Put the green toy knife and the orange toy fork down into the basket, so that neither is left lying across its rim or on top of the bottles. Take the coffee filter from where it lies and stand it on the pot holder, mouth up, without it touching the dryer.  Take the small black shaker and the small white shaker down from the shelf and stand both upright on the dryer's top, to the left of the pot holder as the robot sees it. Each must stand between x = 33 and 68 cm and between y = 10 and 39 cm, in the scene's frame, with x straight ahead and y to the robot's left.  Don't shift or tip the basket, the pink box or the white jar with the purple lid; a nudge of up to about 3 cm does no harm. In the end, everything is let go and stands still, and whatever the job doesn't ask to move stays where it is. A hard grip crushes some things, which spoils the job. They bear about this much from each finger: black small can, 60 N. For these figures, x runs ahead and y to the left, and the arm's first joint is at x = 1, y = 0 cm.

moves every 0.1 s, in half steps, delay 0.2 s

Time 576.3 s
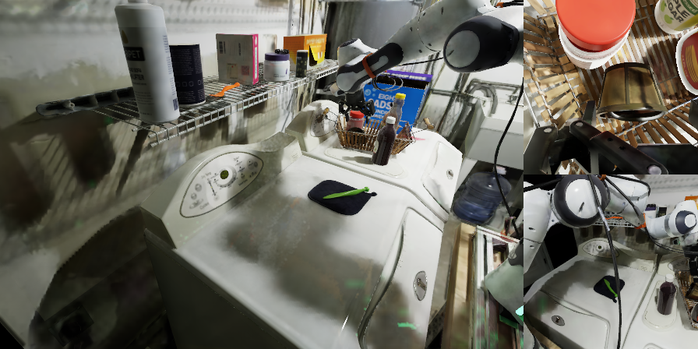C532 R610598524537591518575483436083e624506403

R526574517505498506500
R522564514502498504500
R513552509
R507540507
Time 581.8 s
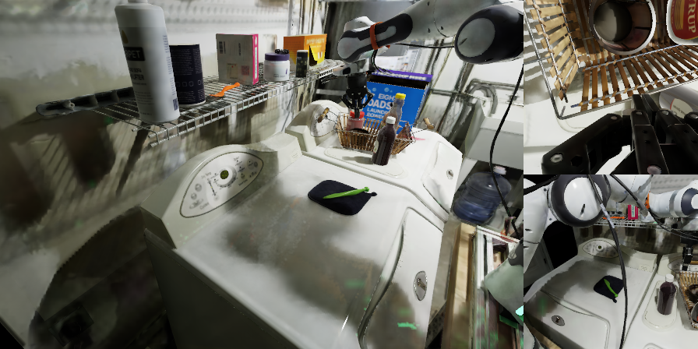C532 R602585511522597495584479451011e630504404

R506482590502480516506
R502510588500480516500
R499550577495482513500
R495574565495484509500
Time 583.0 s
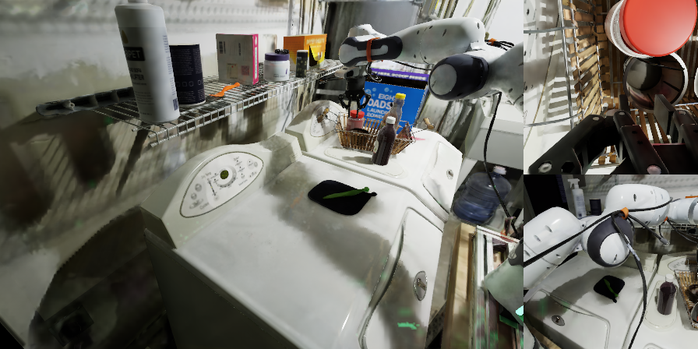C532 R604594530514599498593487465027e632527417

R501524506
R500524504
R500526504
R501526506
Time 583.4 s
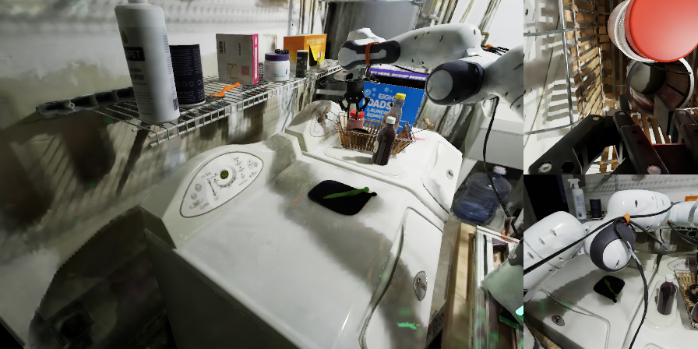C532 R604596530513599498593487466027e632530418

R501522506
R499518508
R499514508e503522508
R499512508
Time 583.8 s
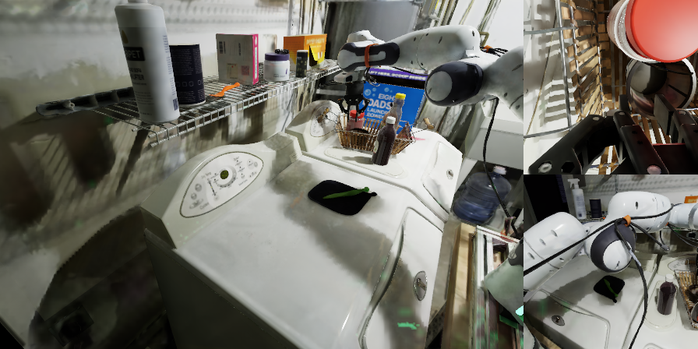C532 R605598530514599497593486466027e632530418

R499512508
R499512508
R499512508
R497508506
R496504504
R496500504
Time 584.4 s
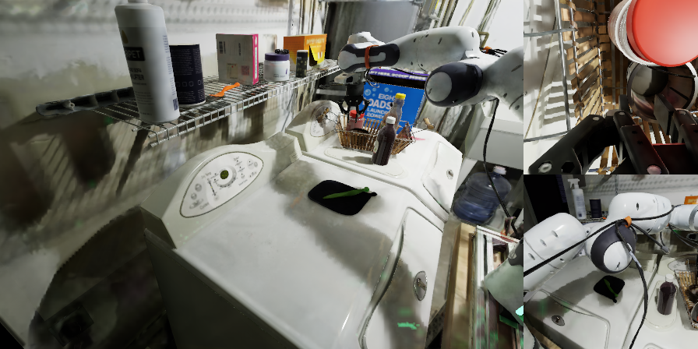C532 R605599530513599497593487467027e632531418

R496496504
R498496502e498514502
hold
Re498510502
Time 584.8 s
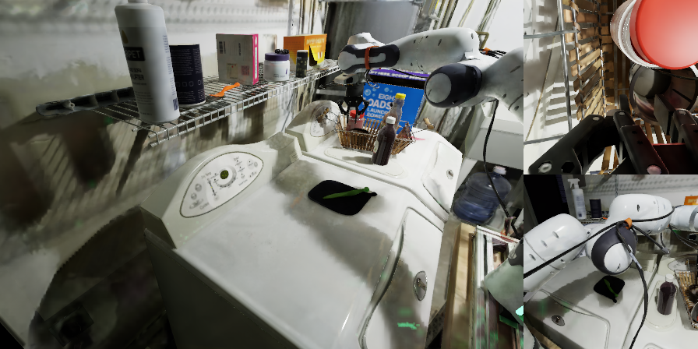C532 R604599531511599497594488467027e632531419

R504500500e498510502
R504500500e498510502
hold
R502500496
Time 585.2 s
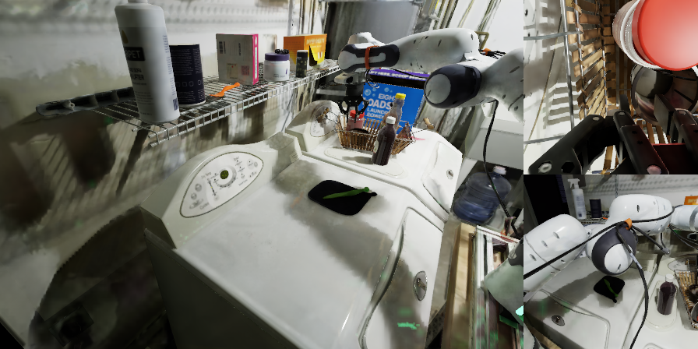C532 R604599531511599498594489467027e632532419

R499498494
R499498494
R499498494
R501498494
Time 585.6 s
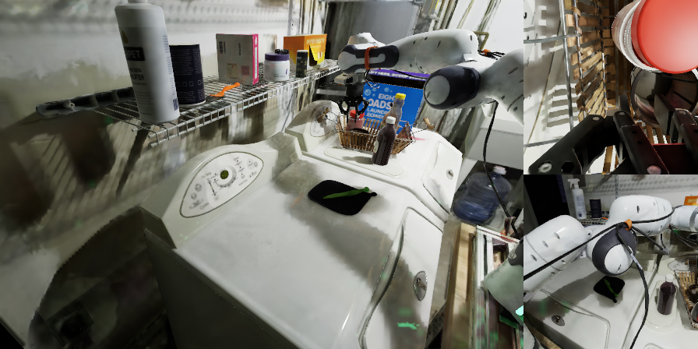C532 R604599531512599498594488467027e632532419

R502498496
R502498498e502504502
hold
hold
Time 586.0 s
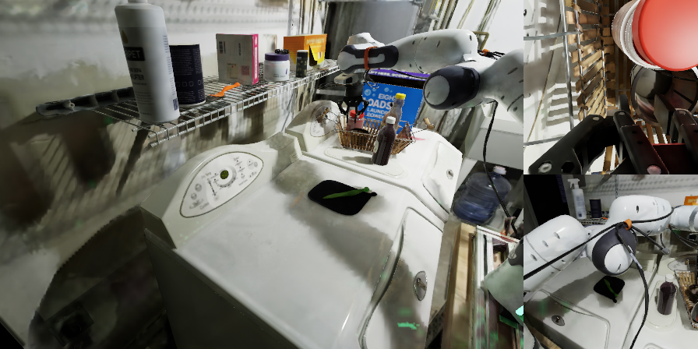C532 R604599531512599497594488467027e632532419

hold
hold
hold
R504500502
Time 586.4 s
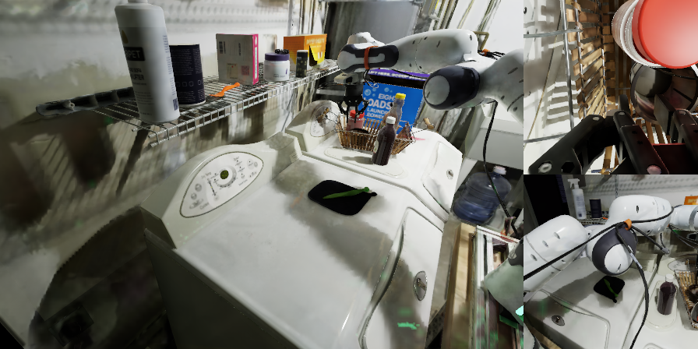C532 R604599531512599497594488467027e632532419

R506500501
R504500502
hold
hold
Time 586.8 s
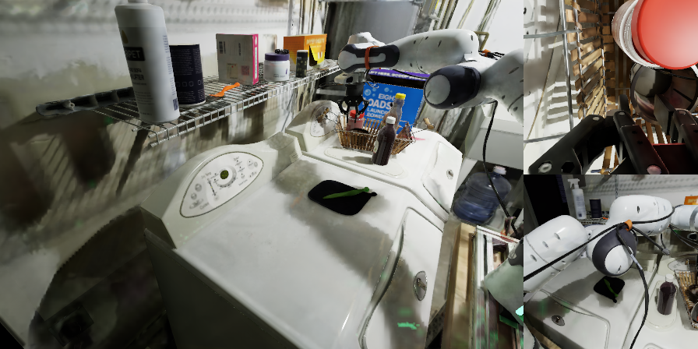C532 R605599531511599497594488467027e632532419

hold
R495522494498500498500
R493540489
R495542489e496494498
R497546492
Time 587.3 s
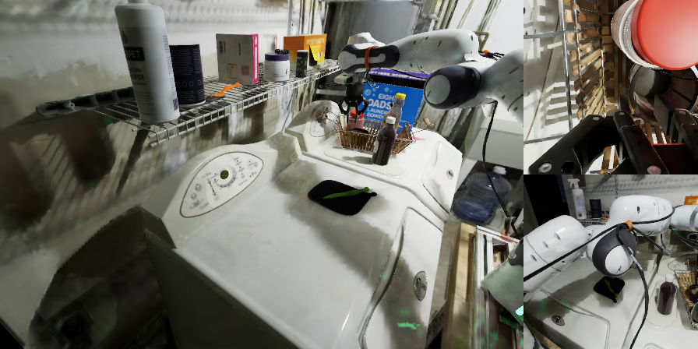C532 R604600530512599496594488467027e632533419

R498542498
R500538500
R502534502
R502524502
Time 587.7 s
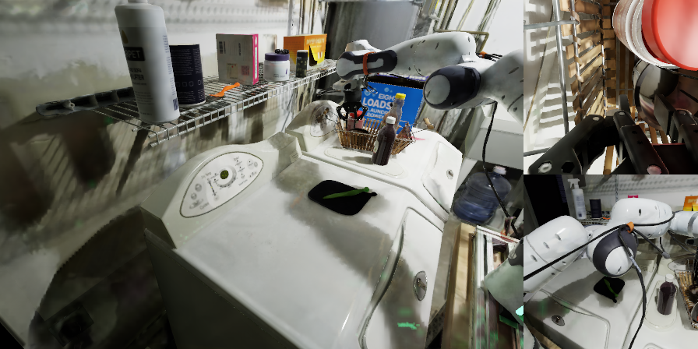C532 R604606529513599495594486468027e632533419

R502520502
R502520502
R502520502
R502522502
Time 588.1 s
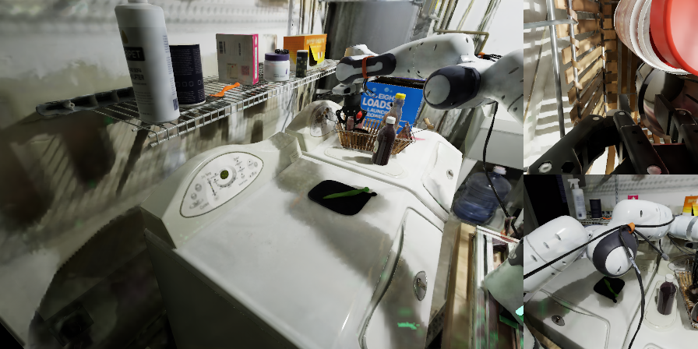C532 R604610529513599495594486468027e632533419

R502518502
R502512502
R502508504
R502504504
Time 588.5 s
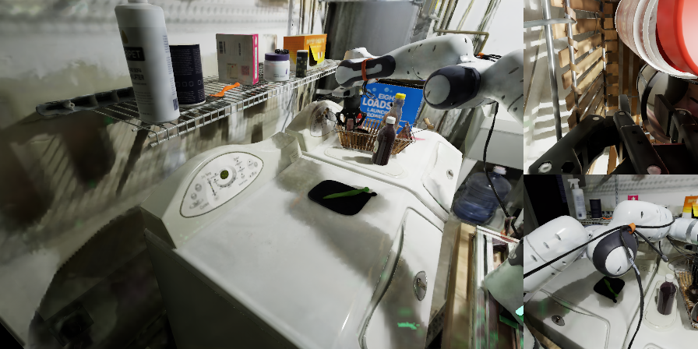C532 R605613529513599495594486468027e632533419

R502504504
R502504504502502502473
R502502500502502502473
R502500498500500502476
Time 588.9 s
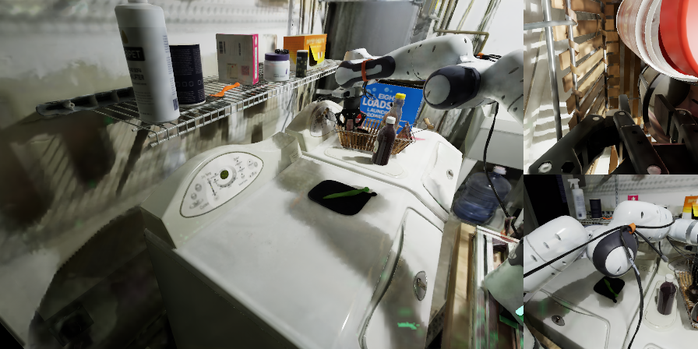C532 R604613529513599495594487468025e632533419

R502496496500500500485
R502494496498500500494
R500496496498500500495
R500498498498500500495
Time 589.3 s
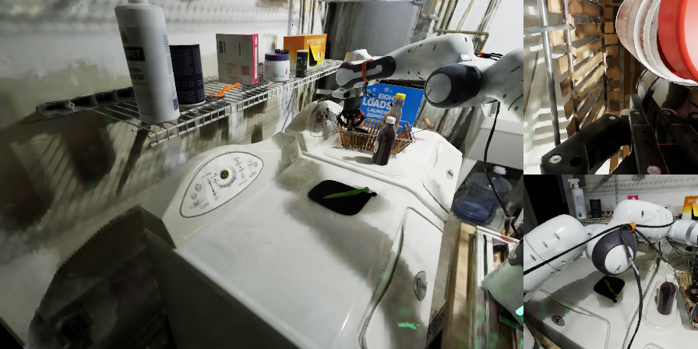C532 R605613529512599496594487467004e632532419

hold
hold
hold
hold
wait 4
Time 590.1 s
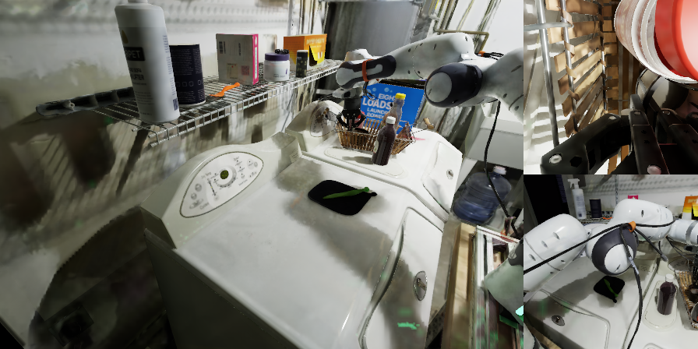C532 R605613529512599495594487467004e632531419

R496500502
R496502502
R498504502
R498506502
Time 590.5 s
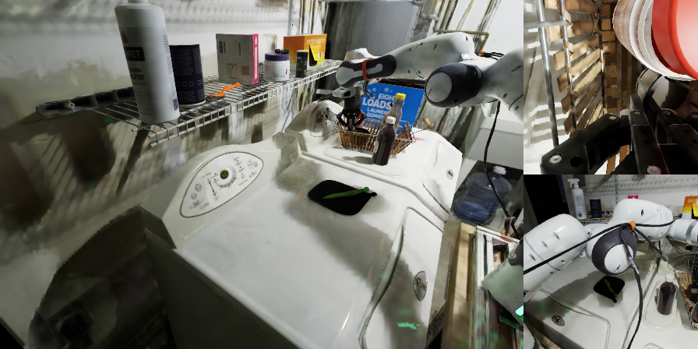C532 R605613529513599495594487467004e632532419

R498506502
R498506502
R498504502
R498502502
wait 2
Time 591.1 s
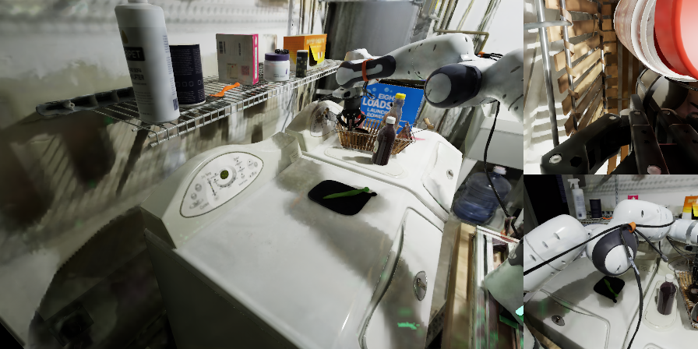C532 R605613529512599495594487467004e632532419

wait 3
R499484494
R497466490
R494424479502502500495
R490386469
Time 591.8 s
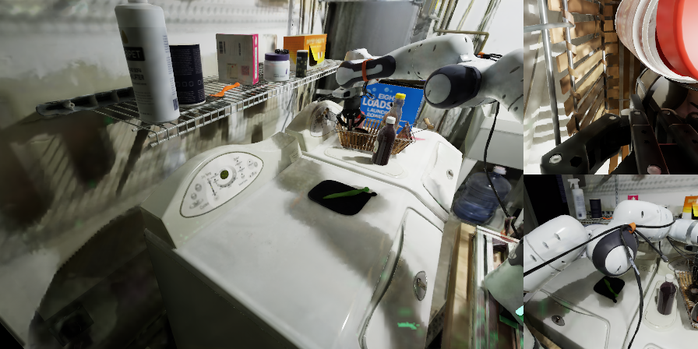C532 R605613529512599495594487467004e632532419

R487356457500508496495
R486342449499514494495
R475360426499524492495
R467382409499530492495
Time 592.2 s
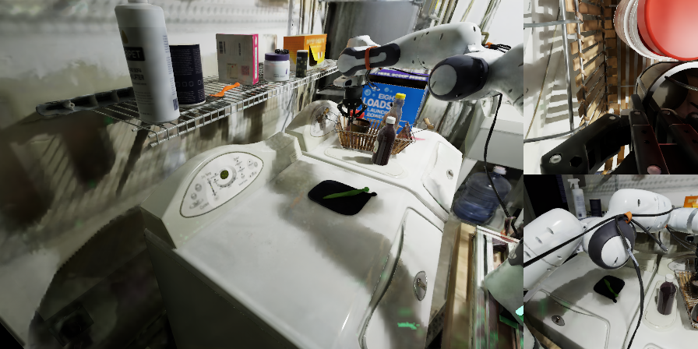C532 R602595528511599497593488466004e632524416

R464426393499532492495
R465460385497532494495
R470482381497530494495
R473496384500530498495
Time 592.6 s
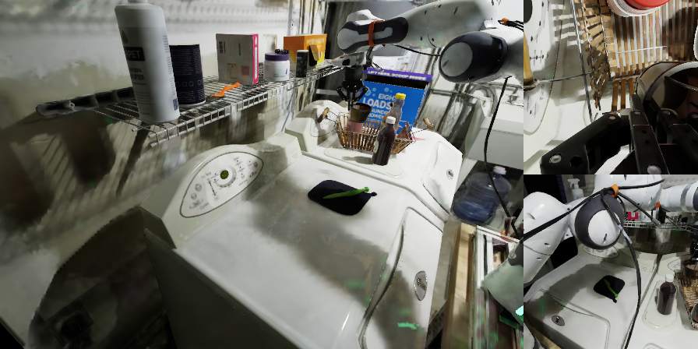C532 R596581520512599496588487455004e630514411

R475504386502528500495
R475506386502528500495
R475508386502528500495
R473508386504528502495
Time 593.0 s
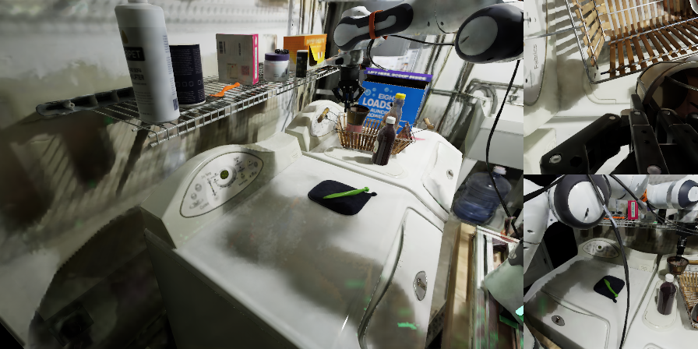C532 R588580504513599492581485443004e629501401

R473510386504528502495
R473510386506528501495
R473512386506528501495
R473512388506528501495
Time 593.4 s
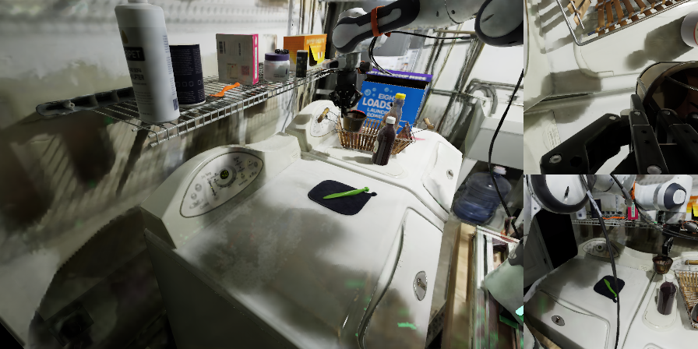C532 R582582491511599490573485434004e629493394

R471516389504528502495
R471516389504526502495
R471518391506526503495
R472522393506526503495
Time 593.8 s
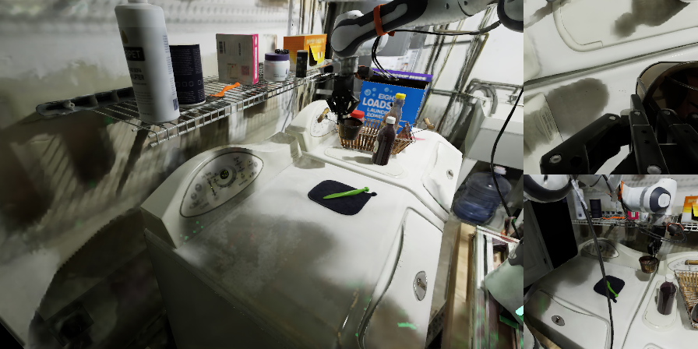C532 R575584478510599488564484425004e629488386

R472524393506526503495
R474526392506526501495
R474532396506526501495
R474538400506526501495
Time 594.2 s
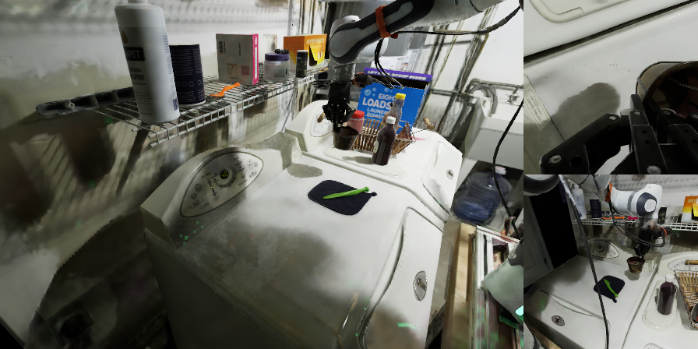C532 R569588466508599487556485419004e629484381

R479550408504524504495
R482560415504524504495
R490566431504520502495
R498566446506516501495
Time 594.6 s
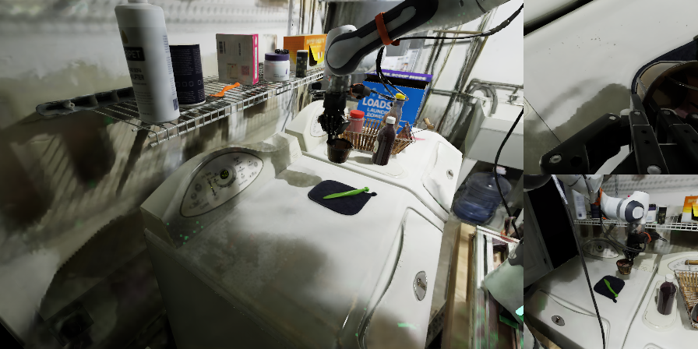C532 R563595453506599486545485412004e629482377

R501554460506512501495
R503550473506508501495
R502544482506506501495
R500542486506504501495
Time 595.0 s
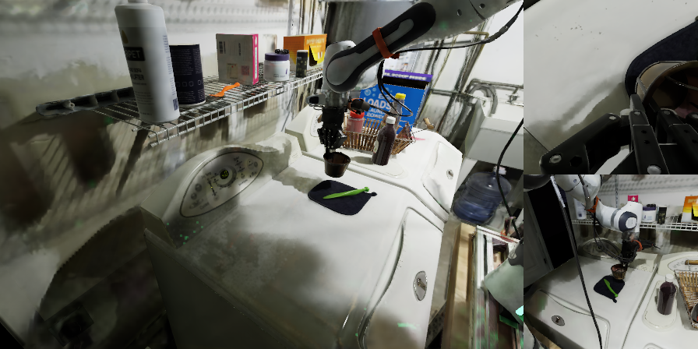C532 R562603448506599486541485410004e628482377

R500536486504504502495
R500532486
R501528488
R501526488506502501495
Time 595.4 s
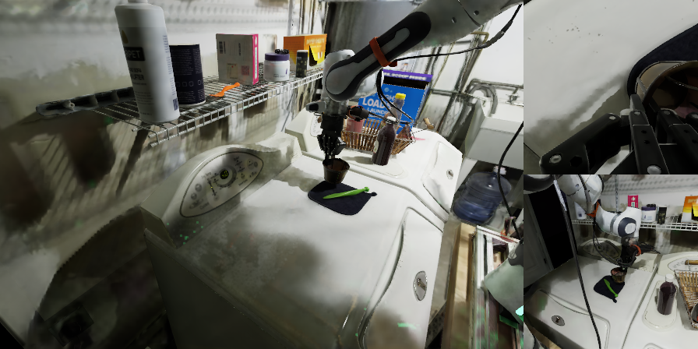C532 R562609447505599486539485409004e627484378

R501526488506502501495
R501524488
R500518486
R500512486
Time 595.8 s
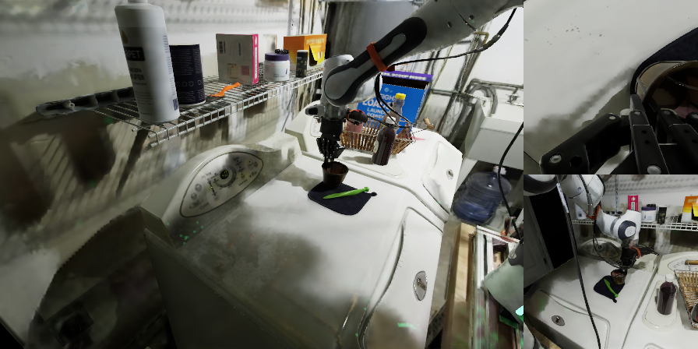C532 R562612447505599486539485409004e626485379

R500508486
R500506486
R500506486
R502504486
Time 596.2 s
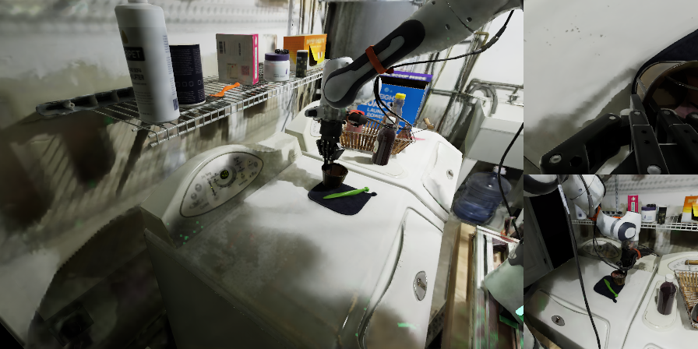C532 R562613447505599486539485409004e625485380

R505500489
R507500489
R507500493
R507502495
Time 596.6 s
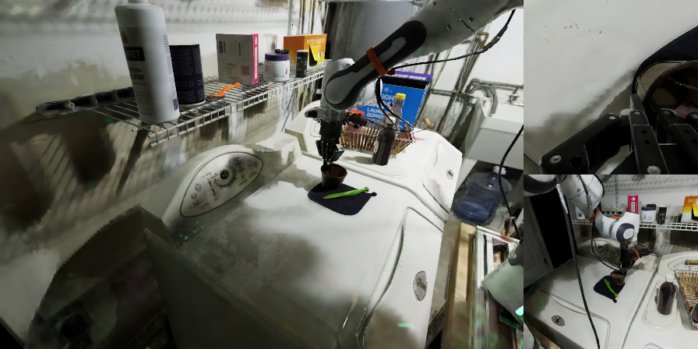C532 R561613446504599488538487409004e626484379

R506502499
R506502501
R504502504
R504502504
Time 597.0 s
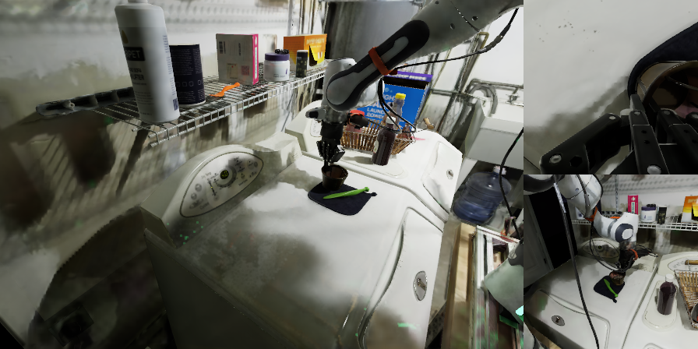C532 R562613445504599488538487408004e626484378

R504500504
R502500504
R502500504
R502500504500500500521
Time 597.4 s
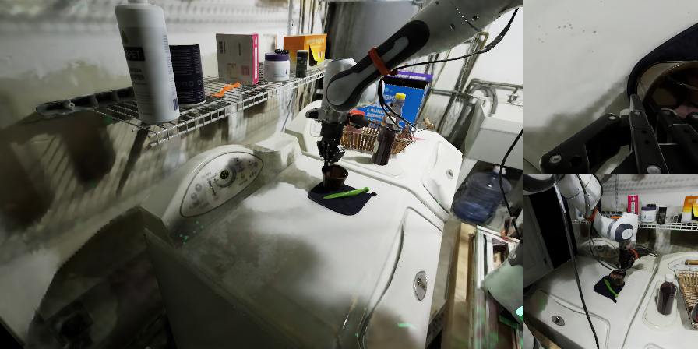C532 R562613445504599488538488409004e626484378

R502500504500500500521
R500500504500500500520
R497496506500500500511
R495494507
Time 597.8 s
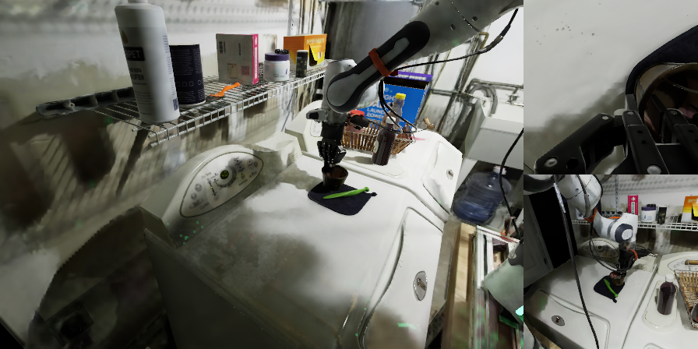C532 R563614445505599488539487409018e626484378

R495494507
R495494507
R495496507
R496496504
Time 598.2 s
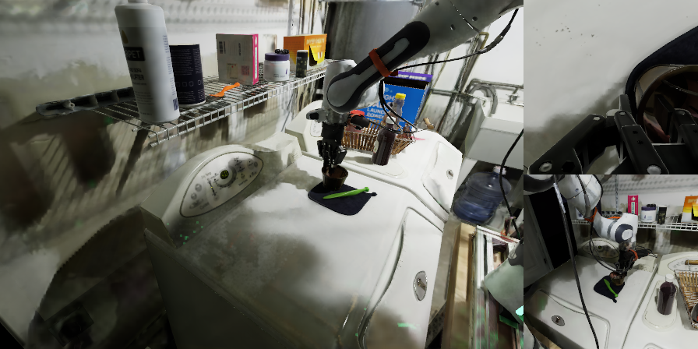C532 R563614445505599488539487409026e626484378

hold
hold
hold
R500486500
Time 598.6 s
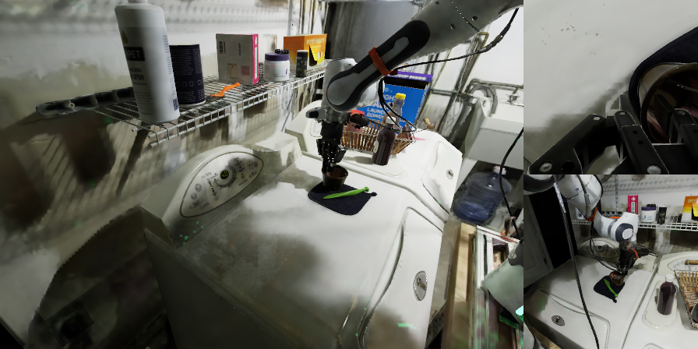C532 R562613446505599489539488409026e626484378

R498470502
R500446502498500500500
R504424502
R535406486495498513509
R563396471493496525509
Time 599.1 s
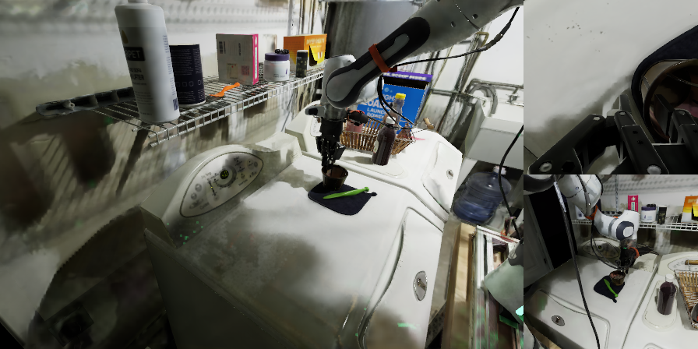C532 R561609447504599489539488409026e628482377

R587418454490496535507
R601442436488494540500
R602472426490494539500
R596492423495492541500
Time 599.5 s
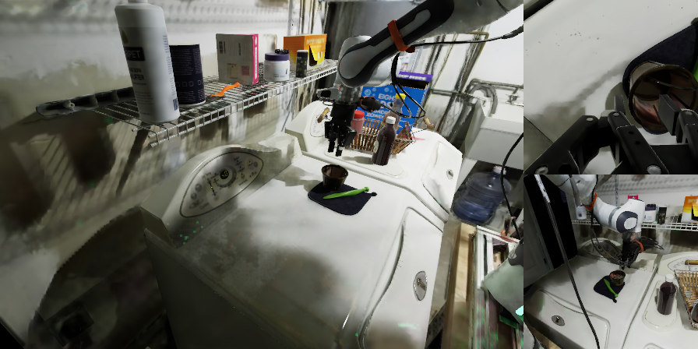C532 R568598447495599487540490409035e635478372

R586510426497494541500
R579520431498494538500
R556516447501496530500
R543520455503498526500
